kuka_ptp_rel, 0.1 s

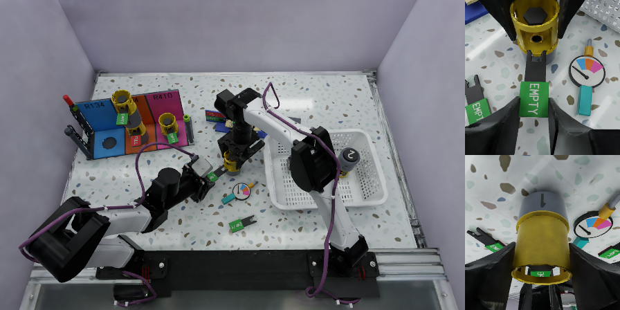R joints 39 135 122 -79 -1 85, 320 12 70, -5 1 -100, -72 -69 3, 56. L joints -36 75 12 41 9 5, 250 89 67, 64 -68 -36, -73 -68 -1, 32. Camera -165 19 967, 49 -1 -87, -1 -100 0

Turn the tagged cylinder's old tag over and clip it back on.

R: PTP_REL {A1 -0.03, A2 0.12, A3 0.20, A4 -0.20, A5 0.03, A6 0.08}
R: GRIP(42.0)
L: PTP_REL {A1 0.13, A2 -0.91, A3 -0.40, A4 -0.47, A5 -0.07, A6 -0.03}
L: GRIP(15.4)
